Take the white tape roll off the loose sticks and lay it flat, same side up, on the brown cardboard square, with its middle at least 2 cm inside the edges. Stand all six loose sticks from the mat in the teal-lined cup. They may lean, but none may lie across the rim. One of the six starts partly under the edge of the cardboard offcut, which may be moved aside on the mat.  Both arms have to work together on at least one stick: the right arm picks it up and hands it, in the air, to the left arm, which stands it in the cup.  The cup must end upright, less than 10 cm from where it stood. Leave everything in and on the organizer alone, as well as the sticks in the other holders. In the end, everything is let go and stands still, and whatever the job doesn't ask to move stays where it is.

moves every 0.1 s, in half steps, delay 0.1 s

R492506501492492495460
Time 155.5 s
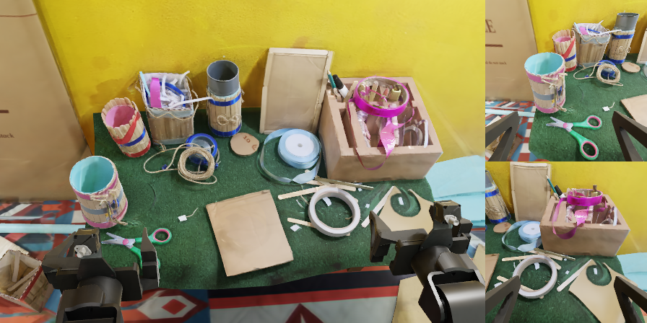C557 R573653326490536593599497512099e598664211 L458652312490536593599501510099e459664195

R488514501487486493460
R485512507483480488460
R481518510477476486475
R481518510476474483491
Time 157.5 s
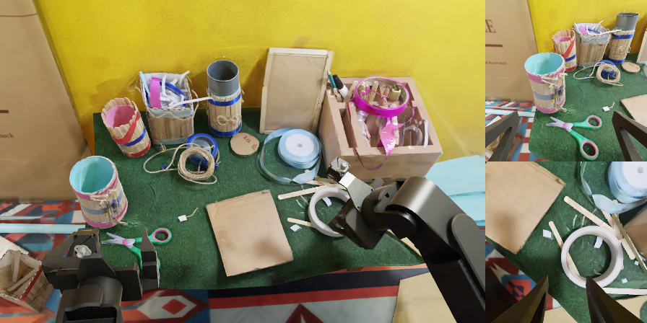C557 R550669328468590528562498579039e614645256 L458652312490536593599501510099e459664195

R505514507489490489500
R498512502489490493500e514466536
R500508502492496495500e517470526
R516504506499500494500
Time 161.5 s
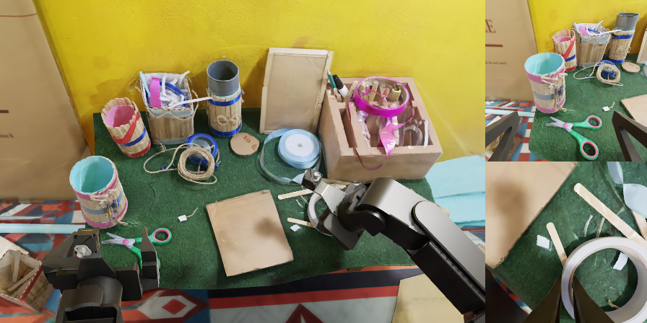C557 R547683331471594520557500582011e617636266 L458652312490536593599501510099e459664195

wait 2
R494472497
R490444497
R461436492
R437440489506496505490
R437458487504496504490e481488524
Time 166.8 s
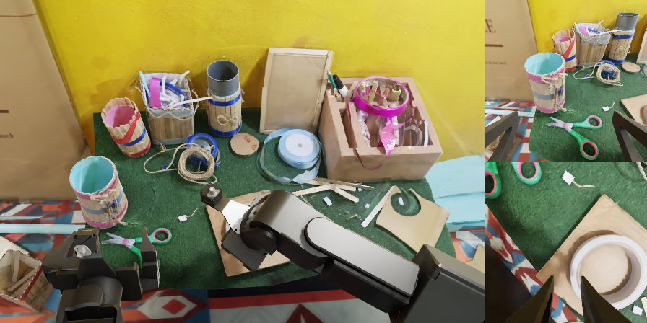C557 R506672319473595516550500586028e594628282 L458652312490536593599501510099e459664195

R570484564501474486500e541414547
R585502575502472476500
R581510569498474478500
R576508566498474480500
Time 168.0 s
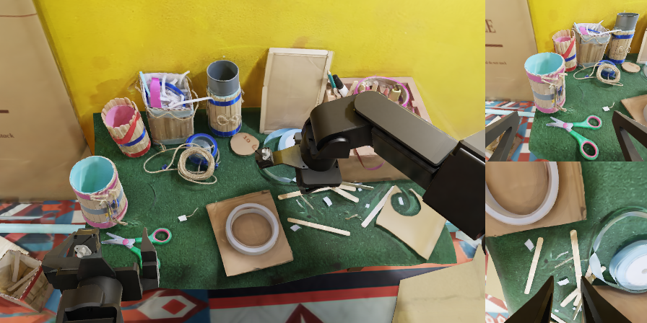C557 R537670345495600501487498599028e592597299 L458652312490536593599501510099e459664195

R523502529499490490500
R516504524
R514514518
R513520511
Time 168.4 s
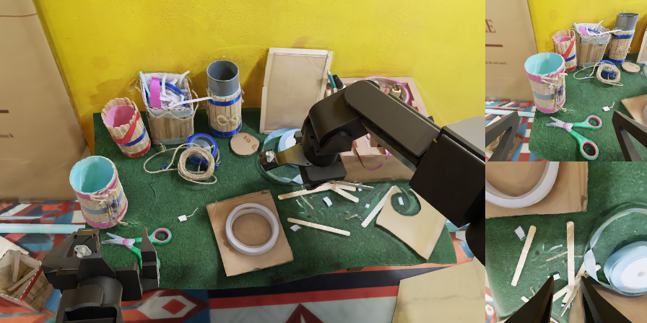C557 R540673349499600500479499598028e585594300 L458652312490536593599501510099e459664195

R509516507
R508514505
R508516503
R510518503
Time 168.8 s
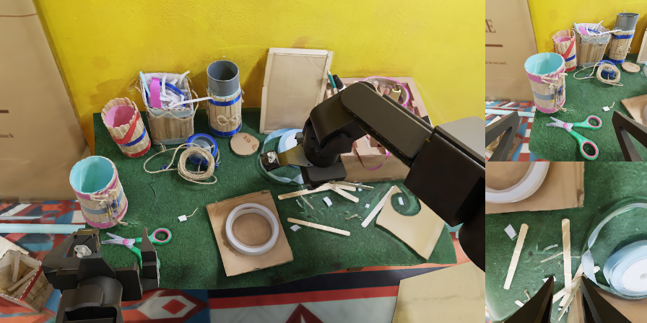C557 R541675350499600501479499598028e583594300 L458652312490536593599501510099e459664195

R508520501
R508516501
R506512499
R506506501
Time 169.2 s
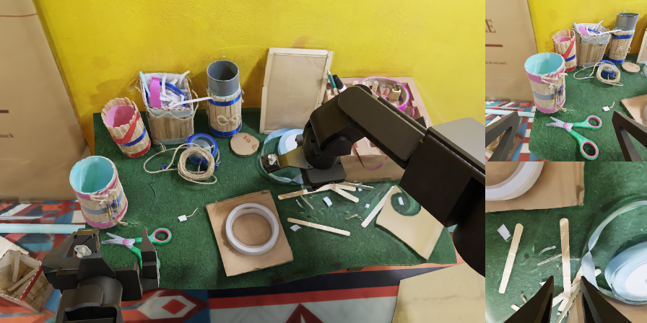C557 R541678351499600501480499598028e581594300 L458652312490536593599501510099e459664195

R506506499
R506504501
R504504498
R504504498
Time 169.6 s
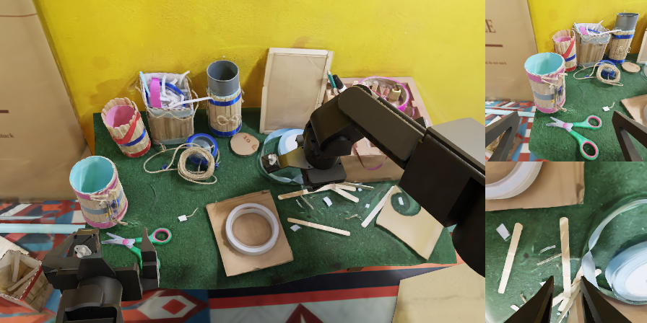C557 R542678351499600501480499598028e581595300 L458652312490536593599501510099e459664195

hold
hold
hold
hold
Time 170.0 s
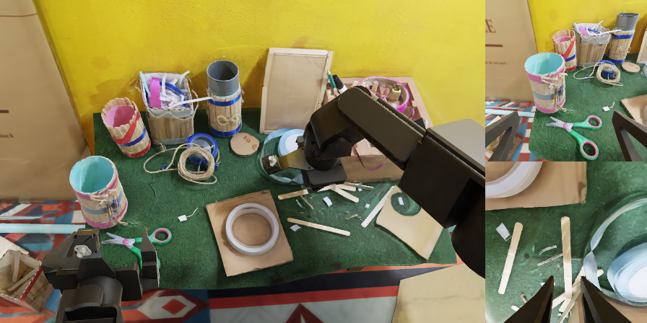C557 R542678350500600501480499598028e581595300 L458652312490536593599501510099e459664195

R492502497502496500500
R484506494502492502500
R487512493500494500500
R491518491
R490522495
R498522498
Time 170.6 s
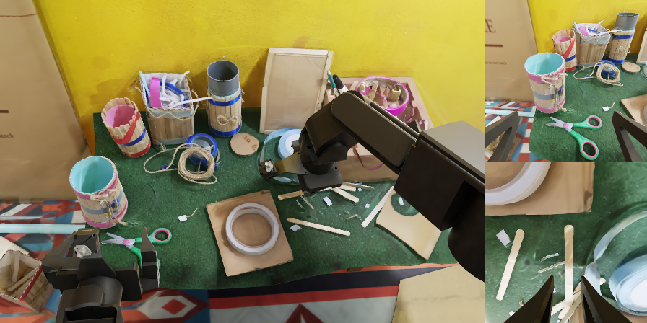C557 R540681349499600501476499597028e580596300 L458652312490536593599501510099e459664195

R502518500
R504516502
R502516500
R500518500
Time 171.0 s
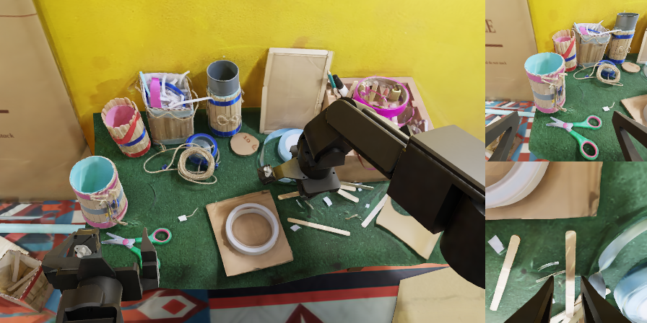C557 R540684349499600501476499597028e577597300 L458652312490536593599501510099e459664195

R500516500
R500510500
R500506500
R500506500
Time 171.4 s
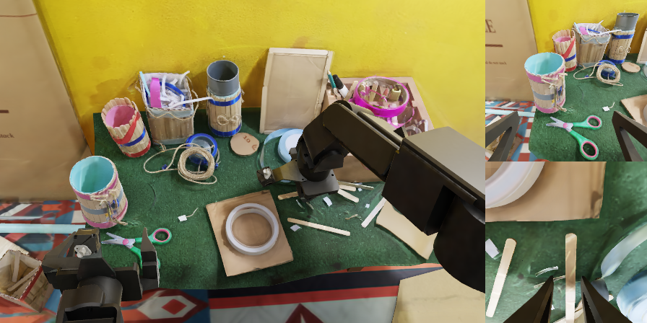C557 R540686349499600500476499597028e575597300 L458652312490536593599501510099e459664195

R500506500
R500506498
R500506500
R498506498
R500506498
R498506498500500500472
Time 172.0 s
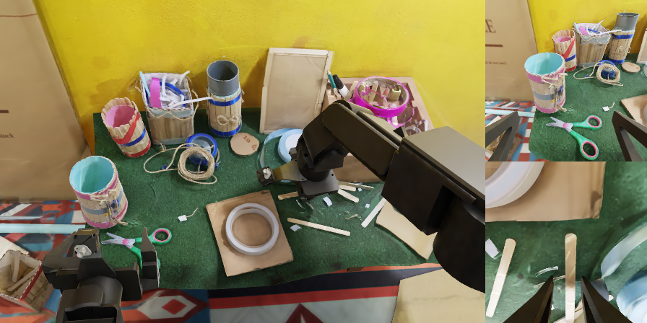C557 R540686349499600500476499597028e575597300 L458652312490536593599501510099e459664195

R498506498500500502472
R500506500502500500485
R498504500
R498502496500500502494
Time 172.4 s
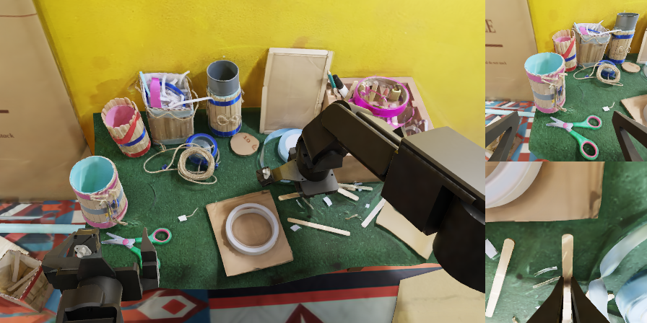C557 R540686350500600501476499597007e575597300 L458652312490536593599501510099e459664195

R498504496498500502494e496502500
R502504496498502502494e494502499
R504502498
R506502499
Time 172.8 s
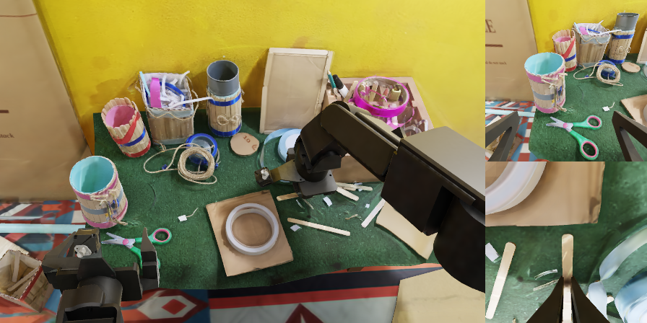C557 R539686349500600501476499597007e575597300 L458652312490536593599501510099e459664195

R504502498
R504502498
hold
R504502498
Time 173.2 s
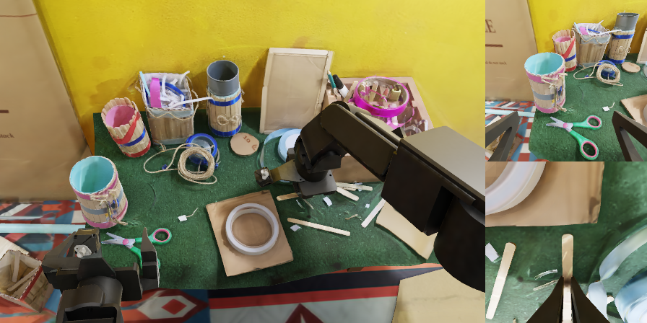C557 R539686349499600501476499597007e575597300 L458652312490536593599501510099e459664195

R506502499
R504502498
R504502498
R504502500
hold
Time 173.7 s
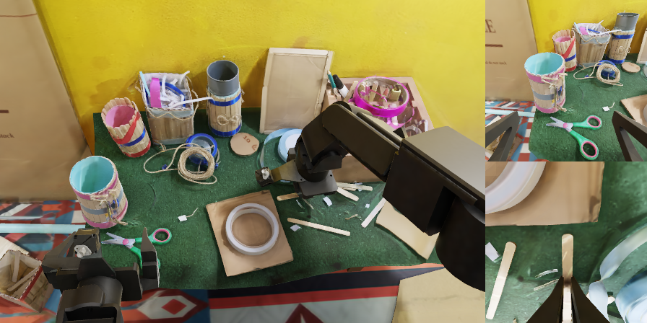C557 R539686349499600501477499597007e576597300 L458652312490536593599501510099e459664195

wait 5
R500482500 L510494505495506493460
R502464500 L517490510489512487460
R498444502 L522472522490516483460
R484432502 L521462528488518481478
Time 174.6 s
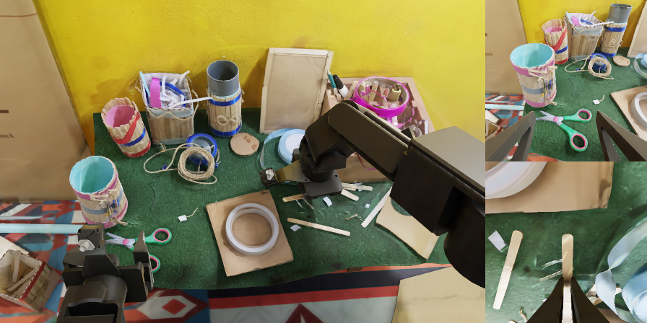C557 R543684348502600499478501598007e579597300 L463654312500543590600493504057e459664197

R468422501505498509494 L519460528488520481494
R462418498507504511494 L519464528486520478500
R462430496507512515494 L517470526484518480500
R465442492506516519494 L517476528482518480500
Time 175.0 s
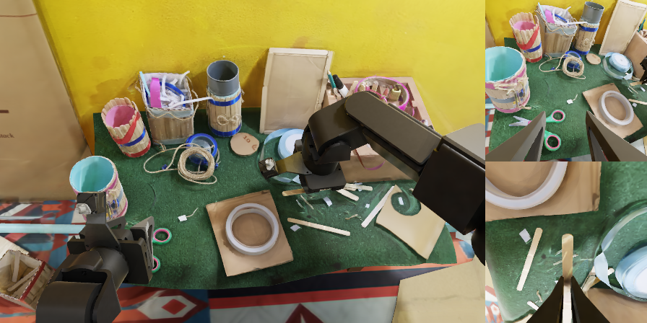C557 R539672346498600500485500599007e590596299 L471646316524552582596475488042e455662210

R461446486506518521494 L517488530480520478500
R460452476506518521494 L515492532478518478500
R457452471504518521494 L513494531478516478500
R455448471504518521494 L519490532478518478500e456470558
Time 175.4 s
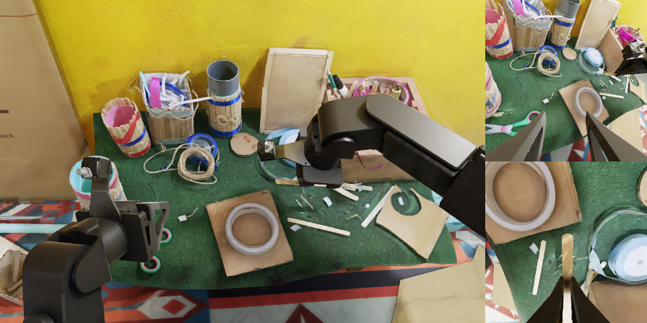C557 R535665343486599504504496600007e600597297 L477641320545556569588457477042e452659222

R454444475506518521494 L519492532476518477500e446464557
R455446473506518521494 L517498528478522484500
R457446471506518521494 L523494531476520477500
R457446471504518521494 L529496531474520475500e470464555
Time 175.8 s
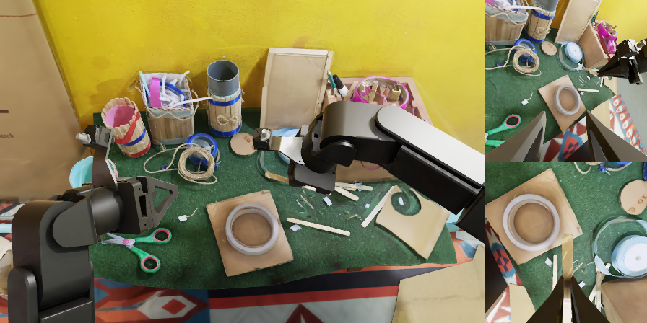C557 R528657339476597511522495597007e606601294 L481637324563556554576441473042e445654232

R459444472504518521494 L533490532476522475500e464458557
R459444474506520521494 L521498528475522485500
R459446472506520521494e511500495 L517494530476518477500
R459446472506518521494e506496499 L523492533476518475500e482460552
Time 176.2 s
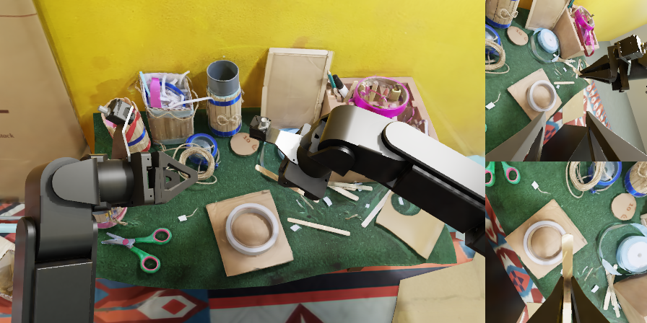C557 R522649335466592517541498591007e609604292 L488633327579550535560425471042e442647242

R464446476506514517494 L527496529474520475500e479458550
R464450478506514517494 L521504526474522483500
R473468485505506511494 L529516527479512486500
R481480490504498504494 L543526529488504495500
